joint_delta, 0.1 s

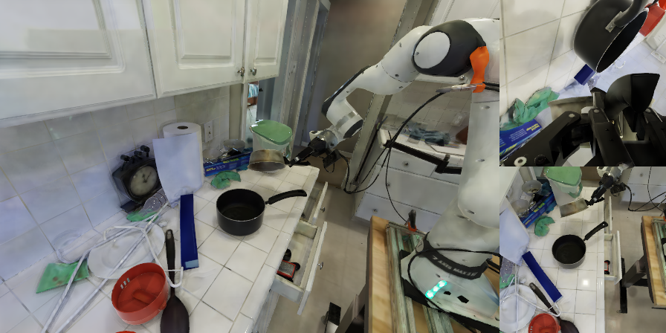R joints -26 20 -18 -125 72 101 -91, 508 -176 171, 51 74 -43, -31 63 71, 21. Camera 326 585 585, 39 -77 -50, -88 -48 6

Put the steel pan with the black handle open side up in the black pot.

R508447508456513434763479
